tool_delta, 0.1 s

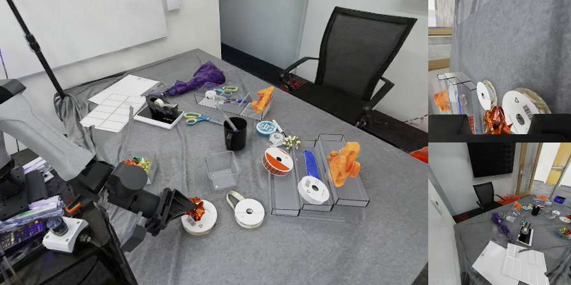R -96 547 355, 81 58 -12, -57 82 9, 21. Camera 623, -4 67 74, 100 6 0

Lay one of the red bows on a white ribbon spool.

R500497500501499499495
